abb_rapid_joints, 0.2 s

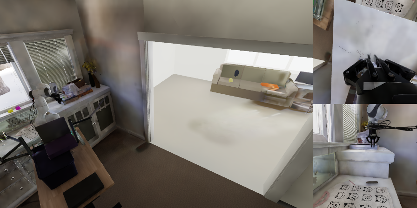R joints -18 7 -6 -113 1 118 36, 523 -236 257, -3 1 -100, 87 50 -2, 20. Camera -2008 -5 1477, 63 -58 -52, -68 -73 0
MoveAbsJ [-18.2,6.9,-6.3,-112.7,0.8,118.0,35.9], vmax, fine, tool0;
g_MoveTo 20.4;

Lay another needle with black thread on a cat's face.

MoveAbsJ [-18.0,7.1,-6.1,-116.2,0.9,123.4,36.1], vmax, fine, tool0;
